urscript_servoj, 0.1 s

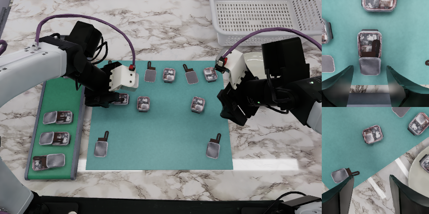R joints 16 76 51 -33 -24 -34, 277 -170 112, 34 53 -78, 84 -55 -1, 59. L joints -18 106 68 -40 28 69, 328 154 34, 2 -49 -87, -100 -1 -2, 55. Camera 7 3 704, 40 0 -92, 2 -100 1
servoj([0.2716, 1.3343, 0.8964, -0.5794, -0.4254, -0.5872]) # right
rq_move(87) # right
servoj([-0.3171, 1.8485, 1.1790, -0.6973, 0.4862, 1.2022]) # left
rq_move(97) # left

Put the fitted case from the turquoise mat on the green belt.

rq_move(83) # right
servoj([-0.3856, 1.9111, 1.2504, -0.7337, 0.4010, 1.1313]) # left
rq_move(96) # left
